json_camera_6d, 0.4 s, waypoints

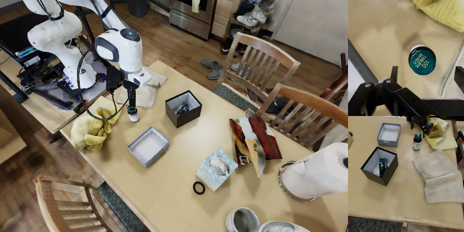R -209 -63 880, -17 64 75, -22 -76 61, 78. Camera 836, 0 -55 -83
{"arm": {"position": [-0.209, -0.063, 0.880], "rotation": [-0.961, 0.063, -0.271, -0.221, -0.762, 0.608], "gripper": 0.078}}

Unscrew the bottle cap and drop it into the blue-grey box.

{"arm": {"position": [-0.214, -0.061, 0.874], "rotation": [-0.996, 0.072, -0.051, -0.088, -0.829, 0.552], "gripper": 0.078}}
